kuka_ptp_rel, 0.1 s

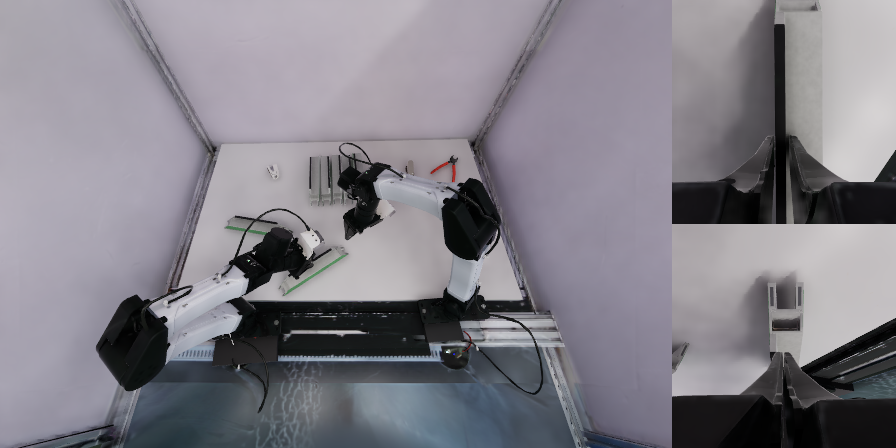R joints 42 108 83 -64 -8 102, 234 -21 105, -7 11 -99, -87 -50 1, 0. L joints -41 57 19 -7 14 13, 169 114 64, 36 -65 -67, -87 -50 1, 7. Camera -145 29 852, 49 -1 -87, -7 -100 -3

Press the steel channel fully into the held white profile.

L: PTP_REL {A1 -0.11, A2 -0.12, A3 -0.09, A4 0.10, A5 -0.18, A6 -0.03}
L: GRIP(0.0)
